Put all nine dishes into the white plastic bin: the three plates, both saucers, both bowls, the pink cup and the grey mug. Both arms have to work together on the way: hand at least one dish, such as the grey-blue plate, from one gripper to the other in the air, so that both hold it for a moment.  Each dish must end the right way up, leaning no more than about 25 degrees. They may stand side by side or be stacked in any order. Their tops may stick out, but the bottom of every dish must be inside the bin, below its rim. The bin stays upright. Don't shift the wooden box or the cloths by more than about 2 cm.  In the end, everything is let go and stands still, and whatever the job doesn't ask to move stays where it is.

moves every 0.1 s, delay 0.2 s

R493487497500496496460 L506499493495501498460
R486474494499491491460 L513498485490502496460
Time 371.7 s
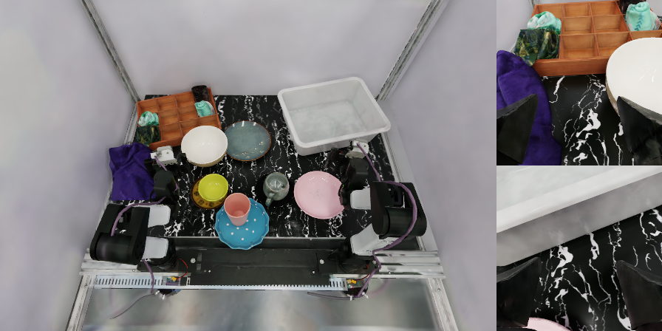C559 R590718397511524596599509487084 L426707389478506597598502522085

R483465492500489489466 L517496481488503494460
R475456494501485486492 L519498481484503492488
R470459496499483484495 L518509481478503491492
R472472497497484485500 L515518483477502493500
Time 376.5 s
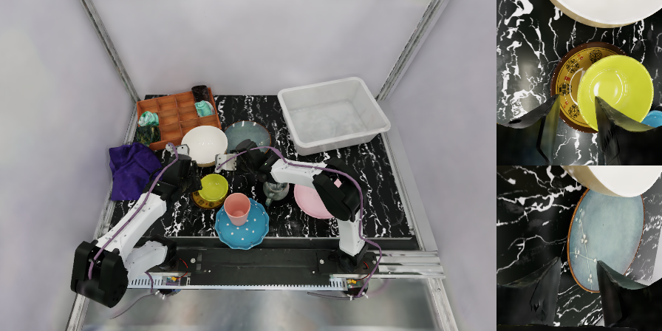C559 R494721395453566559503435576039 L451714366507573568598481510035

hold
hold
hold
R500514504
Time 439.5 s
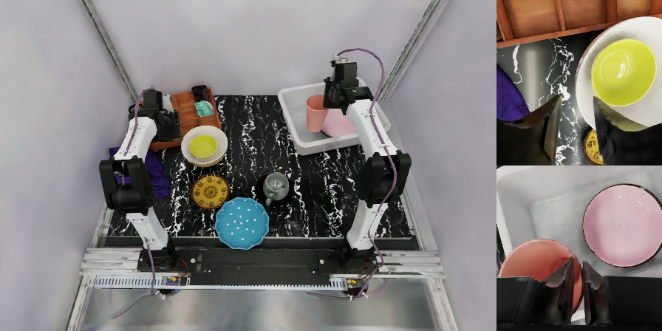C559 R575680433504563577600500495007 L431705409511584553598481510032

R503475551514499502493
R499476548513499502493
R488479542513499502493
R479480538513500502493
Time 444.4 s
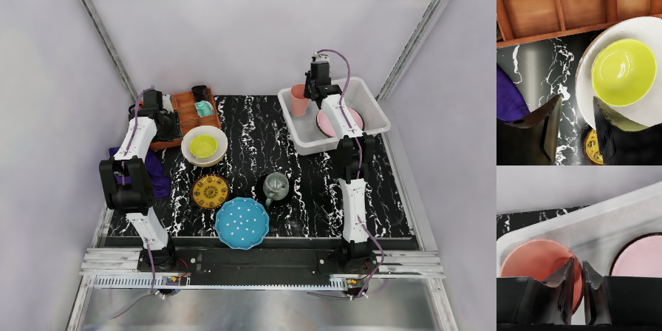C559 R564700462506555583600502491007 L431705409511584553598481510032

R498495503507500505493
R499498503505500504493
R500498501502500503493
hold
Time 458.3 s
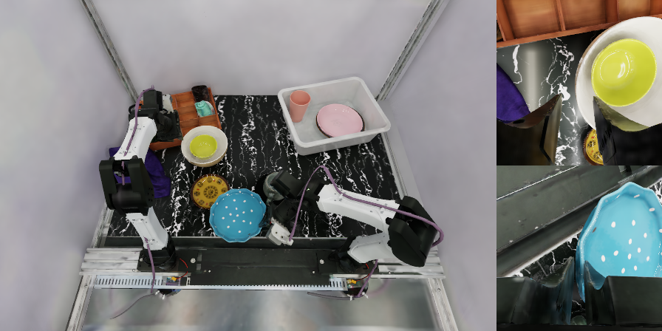C559 R510713321437565458423452542009 L431705409511584553598481510032

R501505499
R502505499
R502504499
R502504499
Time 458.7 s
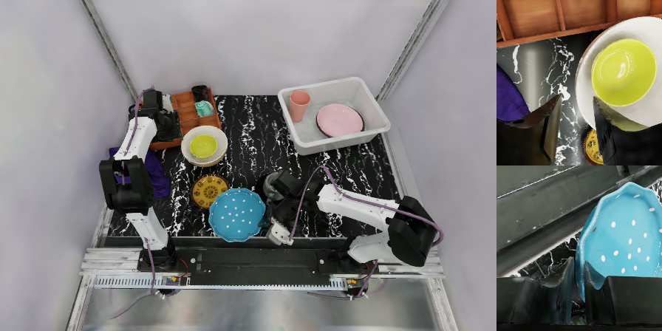C559 R509713321436565458423452542009 L431705409511584553598481510032

R502503499
R502502499
R502502499
R502502499
R500482504
R499462509
R502453517499501499492
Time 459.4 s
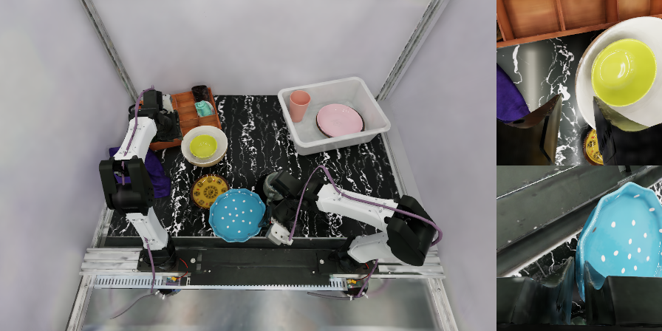C559 R509713321437565458423452542009 L431705409511584553598481510032

R504449524500501501492
R513459527500503501492
R521471526497504498492
R527479524495508496492
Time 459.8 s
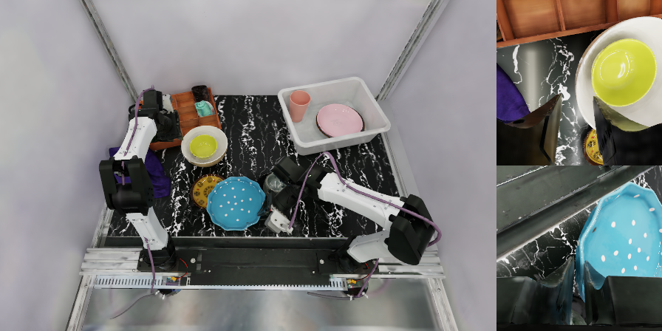C559 R508701328434564461425450544009 L431705409511584553598481510032

R527481525494511497492
R526480526495513498492
R524478527496514499492
R523479529496515500492
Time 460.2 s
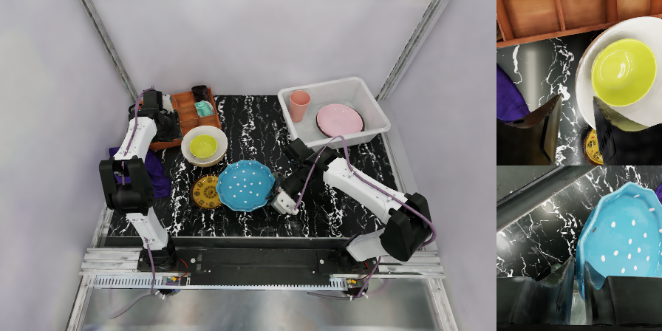C559 R516696340431565468430452553009 L431705409511584553598481510032

R523481530496517501492
R524484530495518500492
R524484530494519500492
R523484531494521500492
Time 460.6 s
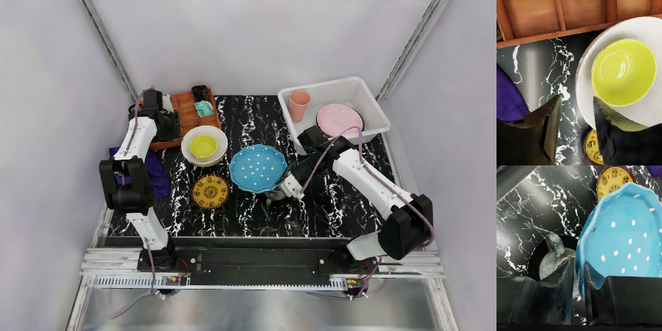C559 R525692353426565482442452566009 L431705409511584553598481510032

R523484533494522501492
R524486534494523501492
R523486538496523501492
R523485541498524501492
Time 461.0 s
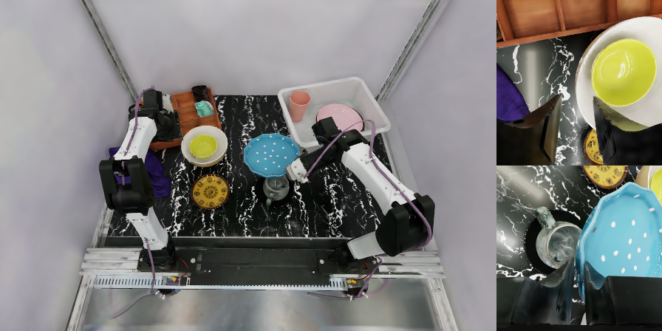C559 R532690361424565493455455577009 L431705409511584553598481510032

R523484543499524500492
R525485545499525499492
R527486547500526498492
R529488549500528497492
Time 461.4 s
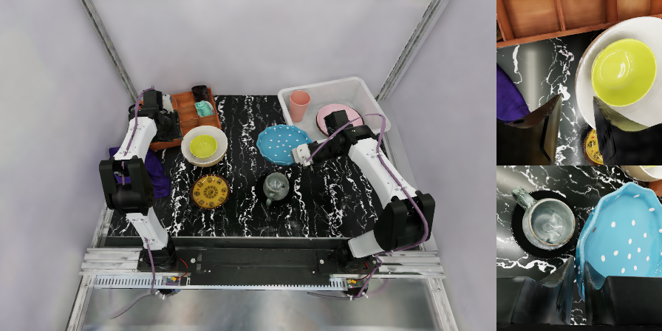C559 R539689373423563508476459588009 L431705409511584553598481510032

R531489549500529497492
R532488551501529497492
R533487553502529496492
R534486554502530496492
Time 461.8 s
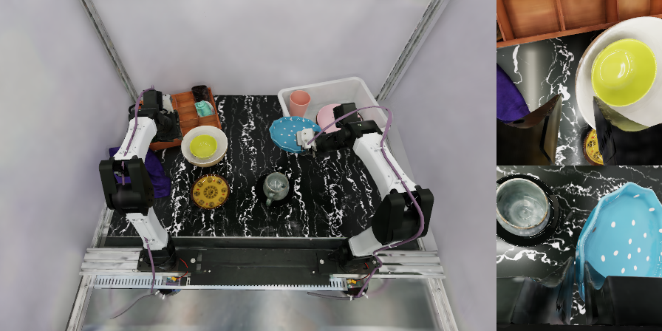C559 R546689382425563520493463593009 L431705409511584553598481510032

R534486555503530496492
R536486555503531496492
R537486555504531495492
R538486556504532495492
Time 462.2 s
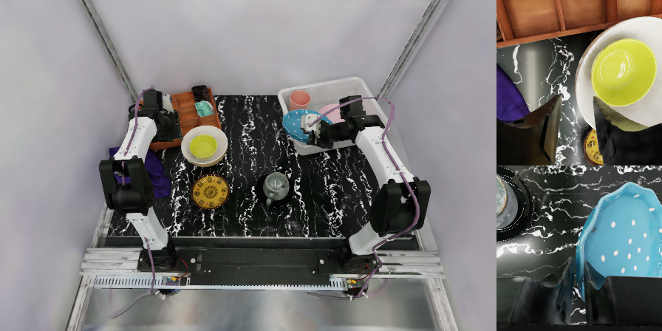C559 R553690394432565534514467593009 L431705409511584553598481510032

R539486557505532494492
R539486557505532494492
R540486557506532494492
R541487557506532494492
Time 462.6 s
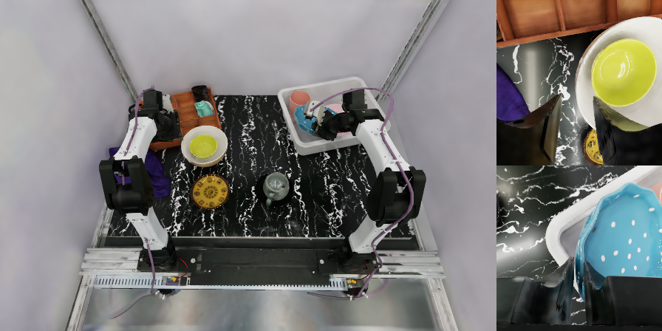C559 R560692406442568545534470589009 L431705409511584553598481510032

R542488556506533494492
R543490556506533494492
R543491555507533493492
R541495552507532493492
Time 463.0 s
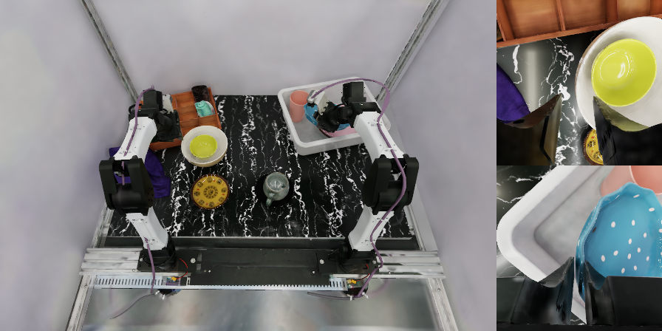C559 R568696419455571554553473580009 L431705409511584553598481510032

R539497547508530493492
R534492539508526493492
R530490533509524493492
R528487530510522493492
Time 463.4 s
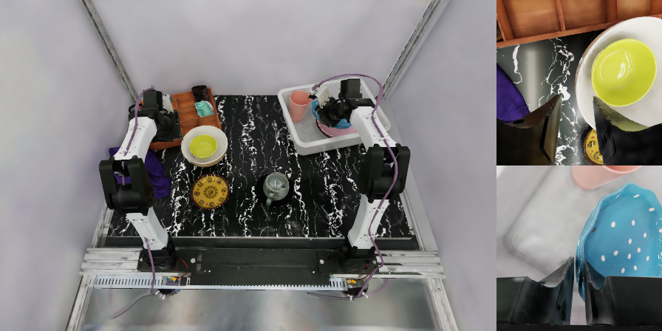C559 R573703428465574558565475572009 L431705409511584553598481510032

R526485529511521492492
R524484528511519492492
R522484524510517492492
R521485521509516493492
